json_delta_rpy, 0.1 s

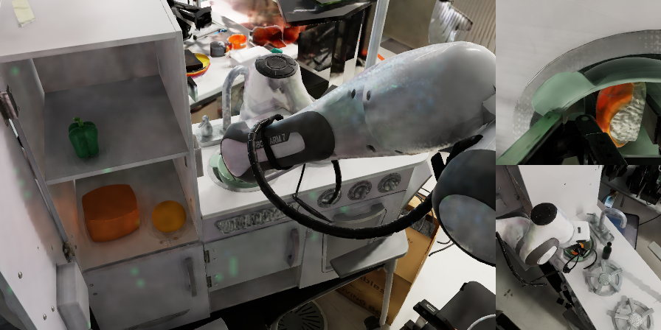R 788 -23 61, 29 -7 -96, 6 100 -6, 40. Camera 213 417 737, 59 -45 -67, -60 -80 0

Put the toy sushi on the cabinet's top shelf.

{"arm": {"grip": 0.42}}
